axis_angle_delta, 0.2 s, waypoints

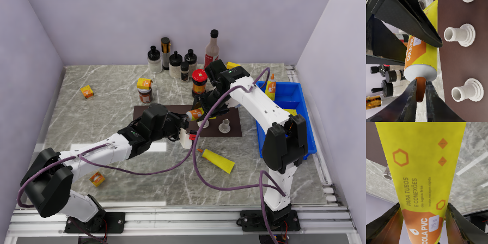R 348 -62 163, 13 28 -95, -89 -38 -24, 41. L 313 -15 189, 46 -79 -41, -56 11 -82, 11. Camera -181 1 957, 53 -1 -85, -1 -100 0

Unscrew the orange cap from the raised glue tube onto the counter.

right rotation: -0.51 0.34 0.79 0.3; gripper: 0.0
left position: -0.3 0.1 -0.3; rotation: -0.44 0.82 0.37 16.4; gripper: 0.0
